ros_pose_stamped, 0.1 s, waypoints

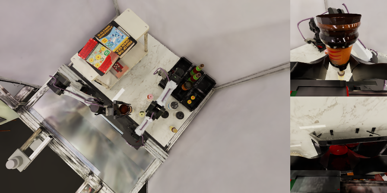R 512 -240 39, 12 27 -96, 99 -3 12, 66. L 134 -145 234, 64 -75 16, -76 -65 -1, 64. Camera 200 -243 1024, 9 9 -99, 64 -77 -1
right_pose: {position: {x: 0.5117, y: -0.2404, z: 0.0391}, orientation: {x: -0.703, y: -0.696, z: -0.139, w: 0.054}}
right_gripper: {position: 0.0655}
left_pose: {position: {x: 0.1337, y: -0.1452, z: 0.2342}, orientation: {x: 0.586, y: -0.274, z: 0.695, w: 0.313}}
left_gripper: {position: 0.0636}

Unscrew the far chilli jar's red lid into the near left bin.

right_pose: {position: {x: 0.5069, y: -0.2444, z: 0.0343}, orientation: {x: -0.705, y: -0.694, z: -0.132, w: 0.059}}
right_gripper: {position: 0.0495}
left_pose: {position: {x: 0.1344, y: -0.1447, z: 0.2344}, orientation: {x: 0.587, y: -0.276, z: 0.694, w: 0.311}}
left_gripper: {position: 0.0456}
